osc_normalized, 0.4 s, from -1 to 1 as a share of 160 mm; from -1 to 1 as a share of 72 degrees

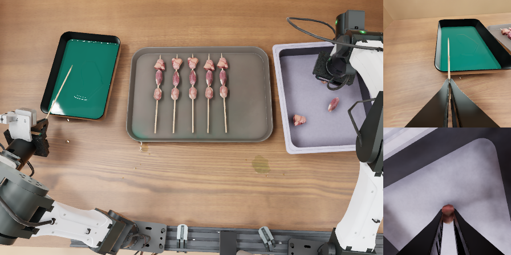R 485 -250 20, 17 -4 -98, -27 -96 0, 18. L 261 518 53, 84 -7 -54, -8 -100 1, 3. Camera 32 53 880, 29 7 -95, 11 -99 -4

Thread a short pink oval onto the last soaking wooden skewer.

[0.015, 0.021, 0.209, -0.007, -0.015, 0.110, 0.78, 0.023, -0.019, 0.211, -0.006, -0.077, -0.011, 1.00]
